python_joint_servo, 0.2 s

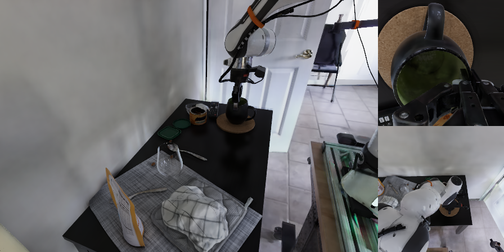R joints -31 17 -2 -128 13 138 -44, 449 -261 108, -2 17 -98, -2 98 17, 8. Camera 313 567 545, 34 -77 -54, -92 -38 -3
arm.servo_j([-0.534, 0.299, -0.038, -2.226, 0.220, 2.416, -0.773])
arm.gripper.move(0.008)

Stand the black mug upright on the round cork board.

arm.servo_j([-0.533, 0.299, -0.035, -2.235, 0.236, 2.436, -0.788])
arm.gripper.move(0.000)
